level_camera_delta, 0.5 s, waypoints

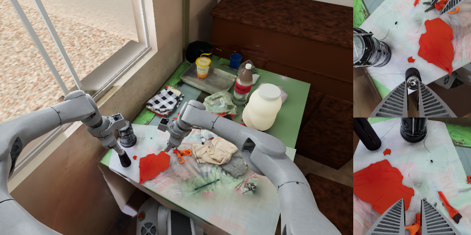R -69 957 585, -32 94 12, 34 -1 94, 33. L -292 886 529, 13 99 7, 55 -1 -83, 19. Camera 1025, -2 78 63, 100 2 0

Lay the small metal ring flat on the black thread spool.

R486507498499500500497 L501503500500501500497
